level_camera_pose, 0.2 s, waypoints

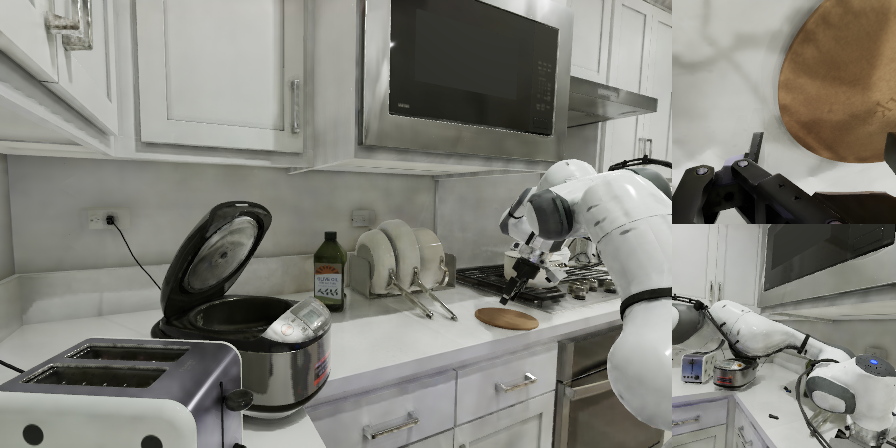R 591 352 1097, -31 92 23, -70 -6 -72, 86. Camera 392, 0 8 100, 100 -1 0
R648588524469592523430494428086

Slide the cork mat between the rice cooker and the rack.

R648589525468592523431494428086
